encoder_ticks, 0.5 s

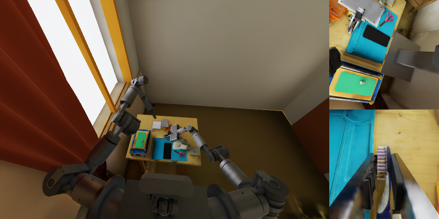R joints 151 -89 -102 -11 52 62 -90, 599 29 30, 4 72 -69, 100 1 7, 13. L joints -24 111 -41 34 -76 103 46, 571 138 418, -28 -45 -85, -81 -35 46, 96. Camera -103 4 1277, 65 4 -76, 8 -100 1
3771,1034,888,1925,2645,2753,1021,13,1780,3315,1578,2439,1189,3222,2571,96

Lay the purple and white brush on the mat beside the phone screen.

3762,1041,880,1839,2625,2801,1085,0,1780,3315,1578,2439,1189,3222,2571,96
